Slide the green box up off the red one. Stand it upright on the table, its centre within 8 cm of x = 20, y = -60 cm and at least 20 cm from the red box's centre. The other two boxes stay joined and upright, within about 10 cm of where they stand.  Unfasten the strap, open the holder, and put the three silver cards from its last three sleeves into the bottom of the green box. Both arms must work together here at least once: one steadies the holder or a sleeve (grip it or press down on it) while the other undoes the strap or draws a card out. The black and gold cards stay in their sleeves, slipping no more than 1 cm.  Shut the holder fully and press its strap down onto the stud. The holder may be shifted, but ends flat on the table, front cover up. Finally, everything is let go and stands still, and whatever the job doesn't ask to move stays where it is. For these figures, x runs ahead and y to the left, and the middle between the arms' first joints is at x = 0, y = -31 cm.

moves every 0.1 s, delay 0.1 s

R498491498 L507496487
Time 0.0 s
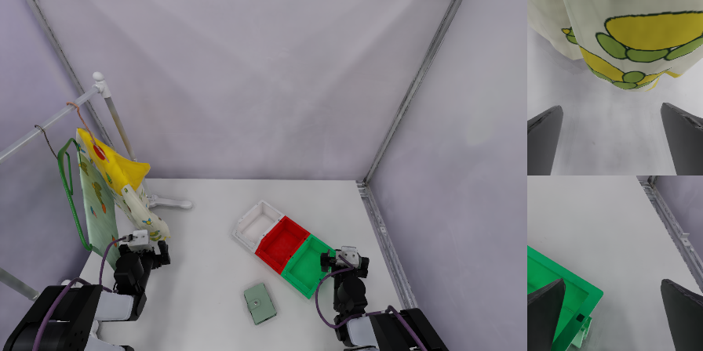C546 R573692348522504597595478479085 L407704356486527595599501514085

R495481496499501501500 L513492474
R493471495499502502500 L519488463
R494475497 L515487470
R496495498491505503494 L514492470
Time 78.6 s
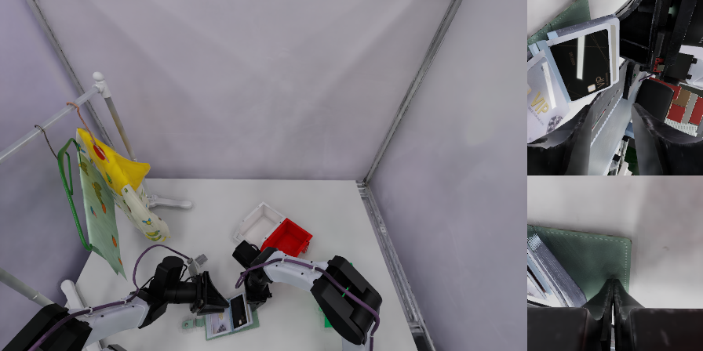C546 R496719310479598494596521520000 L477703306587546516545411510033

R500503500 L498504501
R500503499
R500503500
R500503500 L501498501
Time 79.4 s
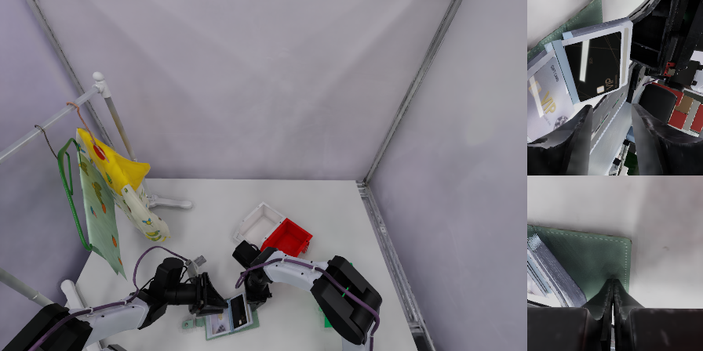C546 R496719310479598494596521520000 L476704306586548517547412511033

R500503500 L501498500
R500503500 L501498500
R500503499 L501498501
R500503500 L501498501
R500503500
R503499500500498500500 L487498503499501506500
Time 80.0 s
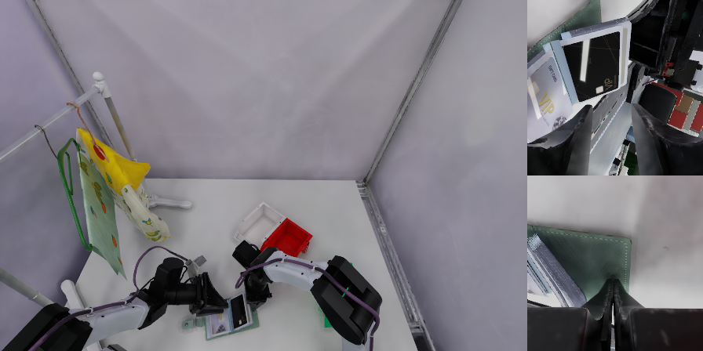C546 R496719310479598494596521520000 L476704307586547517546412510033

R506495501 L475497505498501511500
R511491502499498502500 L464499506497501516492
R515488503499498504500 L460500507497501519492
R517484502498497506514 L459514498494502521490
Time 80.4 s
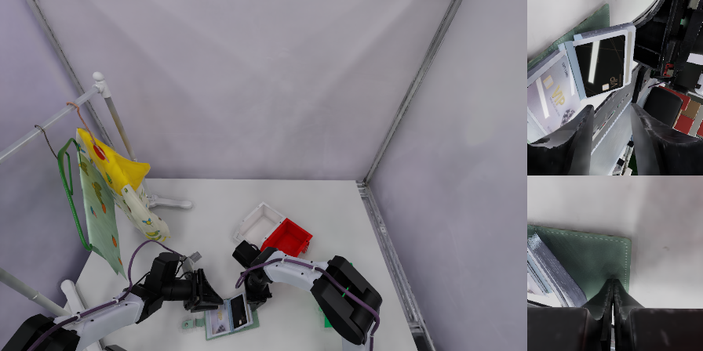C546 R497719310478597493595523520000 L468702310580557518556418511025

R519479502498498506506 L458525493492503522495
R509470502499497505508 L468522492493502517500
R498461499500497505500 L479515493494502512500
R486457496500497504511 L489506496497502507500
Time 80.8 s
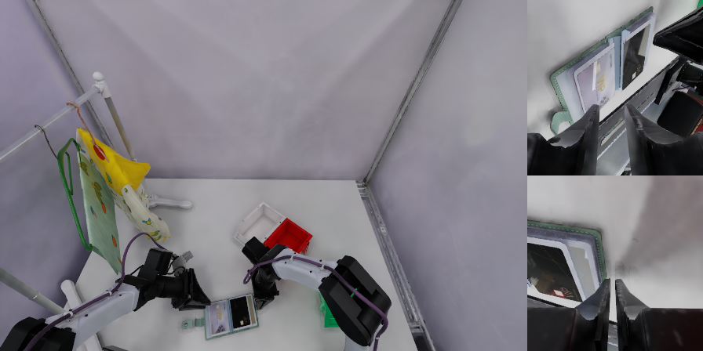C546 R502717311478597492595524519007 L461707308572568514567427514021

R477455496501497504508 L493501500499501504500
R467461493501498502515 L495499502
R461468489501499499510 L496498503
R460479489500500497515 L496498503
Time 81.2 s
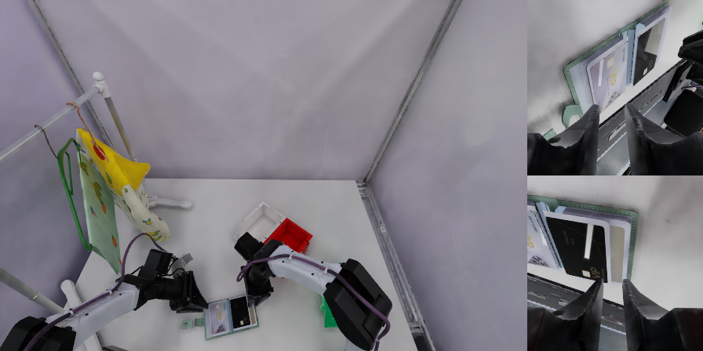C546 R490707310475597494594526524025 L460708308570570513569429514021

R465489490500502494508 L497499502
R479495493499503494506 L498501500
R486498496499503494500 L499501499
R488498498500503496500
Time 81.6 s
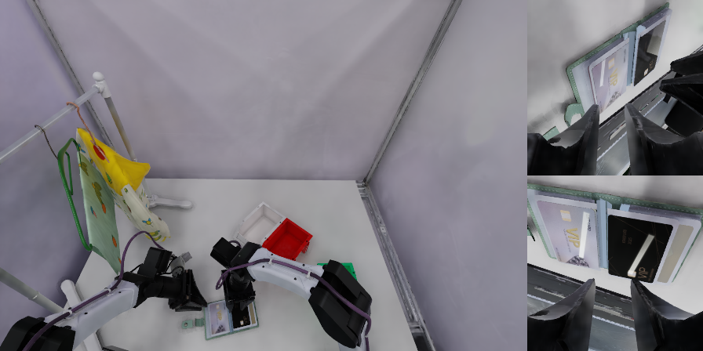C546 R483708306480598493595521524032 L459708308569571512570430514021

R487499500501502497500
R487500498501501497500
R489499499
R490497501
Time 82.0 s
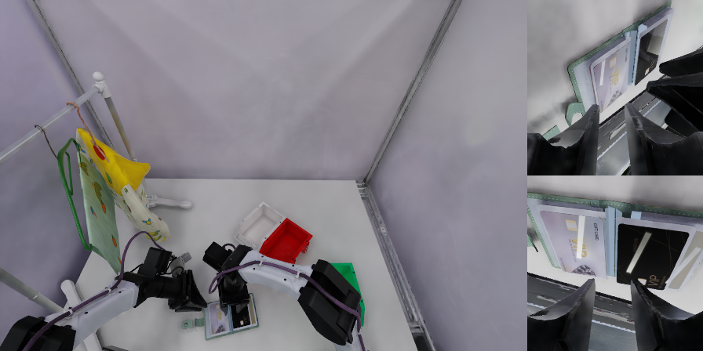C546 R479711306483598494596518523032 L459708308569571512570430514021

R492496501501501499500
R490496502
R489496501
R491495501
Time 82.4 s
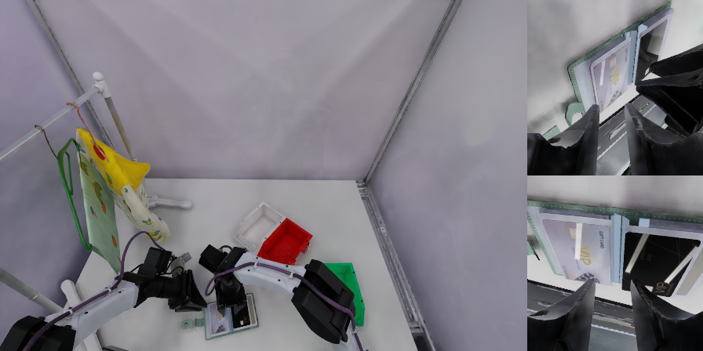C546 R478713305485599494596516523032 L459708308569571512570430514021

R493493502
R493491504
R493490504
R493490504
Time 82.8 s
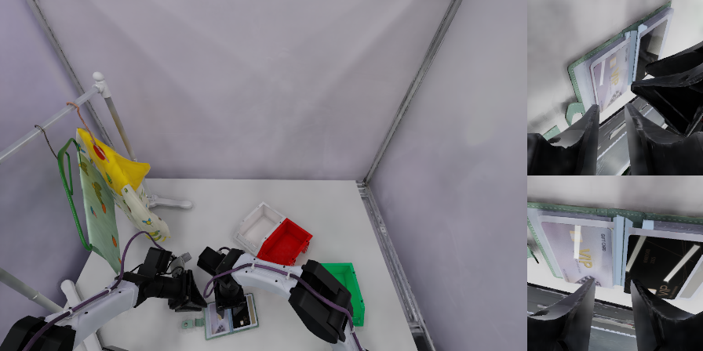C546 R477713305485599494596516522032 L459708308569571512570430514021

R495491503
R499495501
R502498499
R503499498
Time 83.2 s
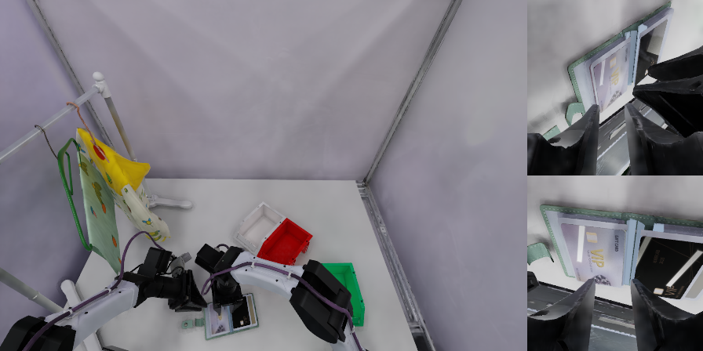C546 R476711306483599495596517523032 L459708308569571512570430514021

R502499499
hold
hold
hold
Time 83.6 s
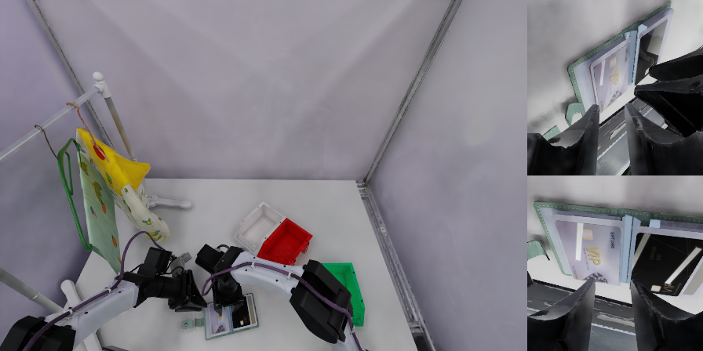C546 R476711306485599494596516522032 L459708308569571512570430514021

hold
R497502499500500499500 L501508500498500506489
R496505498501500498500 L501516500497500512489
R495508497501500497500 L501522500496500517482
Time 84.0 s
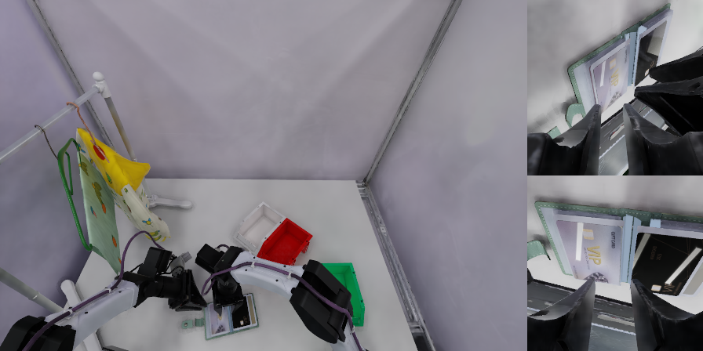C546 R475711306484599495596516522032 L459708309567573513571431515011

R496511496501499496500 L500525497496500519489
R497511497500499496500 L498523497496499518495
R499508499 L496517497497498513500
R500505500 L496514497498498509500
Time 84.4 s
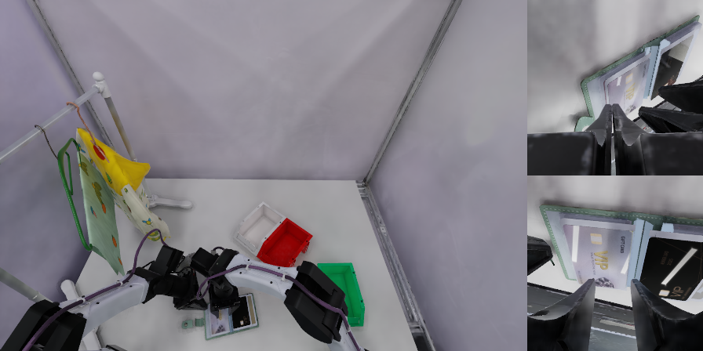C546 R474713305487599495596514524032 L460714310556582510580443516000

R502503500 L496514496498499506500
R501503500 L497513495498500505500
R501503500 L498515494498500504500
R501503500 L498515493498500503500
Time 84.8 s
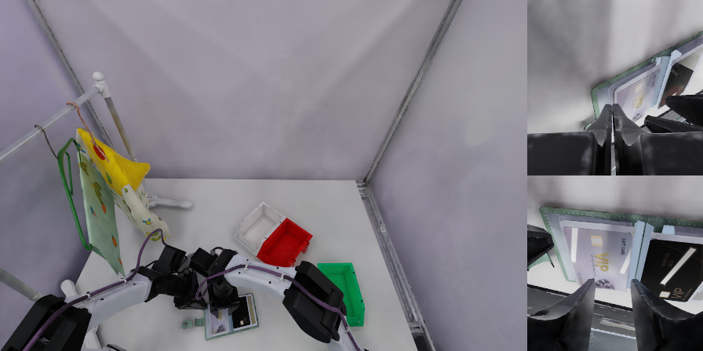C546 R474713305487599496596513524032 L459716310554584511582445517000

R501503499 L498515492498501503500
R501502499 L497514490498501503500
L497513488497501503500
L496512487497501503500
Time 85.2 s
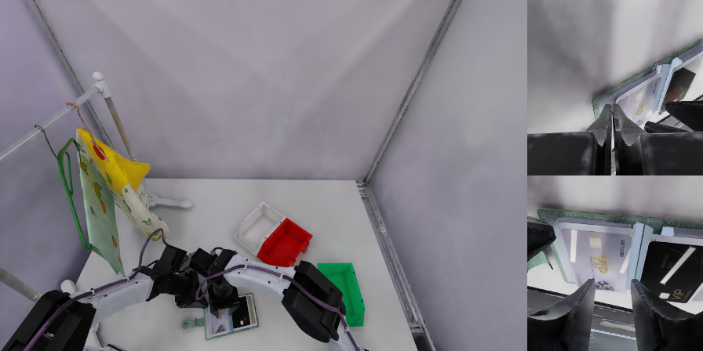C546 R474714305488599495596513524032 L459717312554583512582445517000

L496511487497501503500
L496511486496501503500
L496511486496501503500
L497510488497501503500
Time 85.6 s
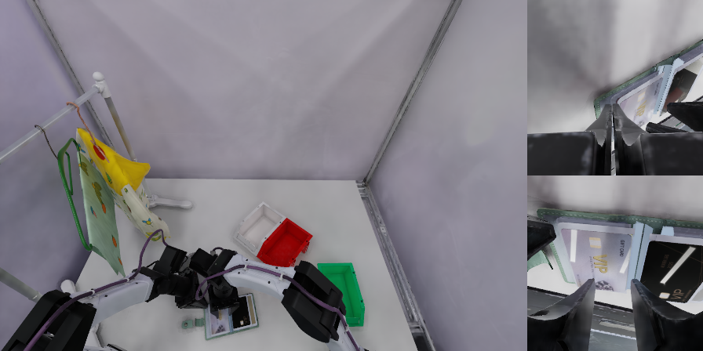C546 R474714305488599495596513524032 L459718311553584511582445517000

L498506492498501502500
L499503496
L498503496
L498503496
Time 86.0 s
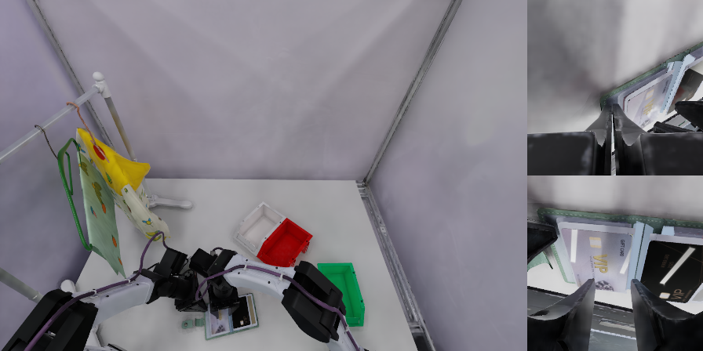C546 R474714305488599495596512524032 L459719309553584510582446517000

L498503497
R501504500 L498503497
R501507500 L498503497
R501507500 L498503497
R501509500 L498502497
R501511500 L498502496
R501510500 L498502497
R500508500 L498502496
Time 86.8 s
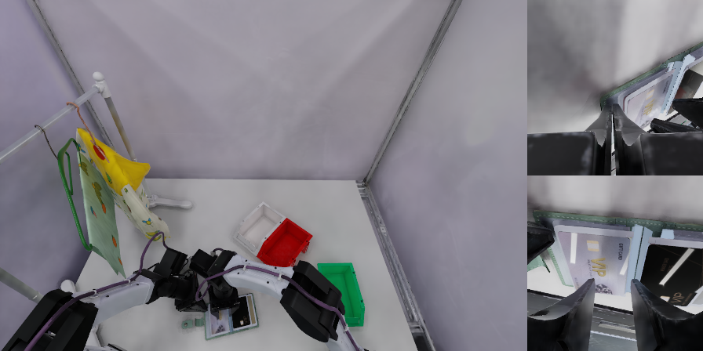C546 R474716304489599495596512524032 L459719309553584510582446517000

R499506501 L498502496
R499504501 L498502496
R499504501 L498502496
R500504501 L498502496
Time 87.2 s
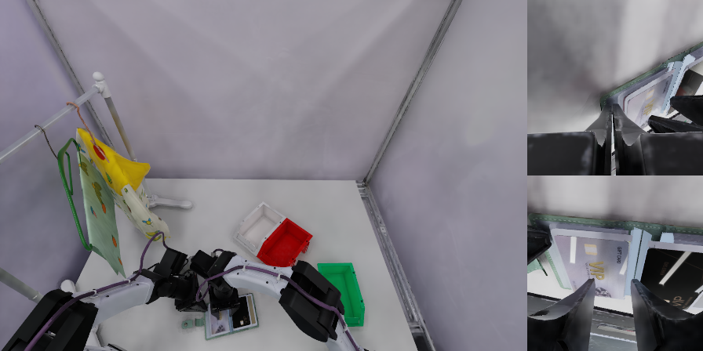C546 R474716304489599495596512524032 L459719309553584510582446517000

R500504500 L498502496
R500503500 L498502496
L498502496
L498502496
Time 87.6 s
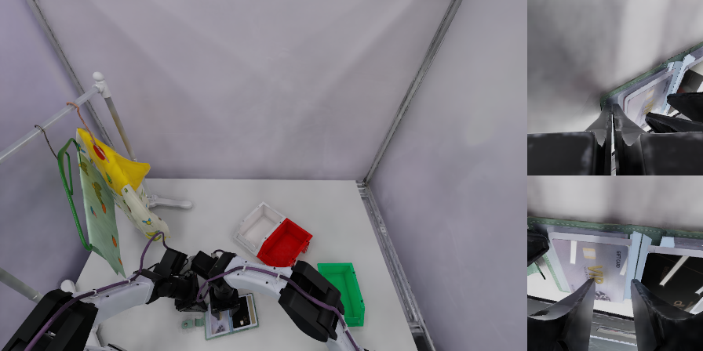C546 R474717304488599495596512524032 L459719309553584510582446517000

L498502496
L498502496
R501501500 L498502496
R501502500 L498502496
L498502496
L498502496
